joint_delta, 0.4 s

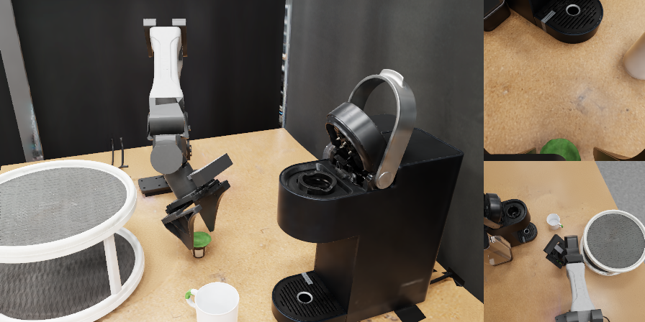R joints -14 87 49 -26 -28 -45, 314 -22 58, 48 37 -79, 61 -79 0, 70. Camera 1026 -206 603, -83 32 -45, 35 93 1

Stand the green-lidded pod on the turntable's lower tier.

R569582621305661444499
